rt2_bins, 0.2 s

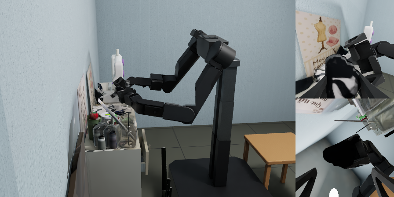R 523 -64 190, 9 98 16, -58 19 -79, 98. L 534 -17 192, 43 -90 3, -90 -43 9, 47. Camera 565 1784 804, -10 -93 -34, -99 11 0

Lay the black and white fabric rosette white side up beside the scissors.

0 119 107 132 128 127 128 0 130 129 127 140 137 132 177
